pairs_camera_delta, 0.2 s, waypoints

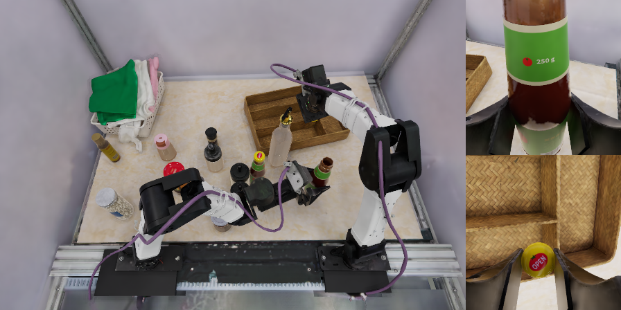R 289 -138 928, 17 -8 98, 93 -31 -19, 32. L 249 68 734, 92 -39 0, 35 81 -47, 52. Camera 860, -4 -49 -87

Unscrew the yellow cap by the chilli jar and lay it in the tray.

R: position x=-3 y=+7 z=+7 rotation rx=-1.3 ry=-1.8 rz=+0.7 grip=-16 | L: position x=-1 y=+0 z=-1 rotation rx=-0.1 ry=-0.6 rz=+0.2 grip=-14
